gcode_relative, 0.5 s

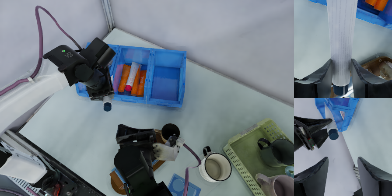R 246 115 225, 66 54 -52, -36 -38 -85, 47. L 336 260 178, 30 12 -94, 69 -72 13, 27. Camera 149 -28 770, 38 24 -89, 52 -86 -2

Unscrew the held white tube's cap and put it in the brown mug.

T1 G91 G1 X9.2 Y15.4 Z-11.7 A4.8 B0.1 C0.2 S47.5
T2 G91 G1 X-28.7 Y-8.0 Z4.3 A-9.6 B-4.7 C7.4 S0.0
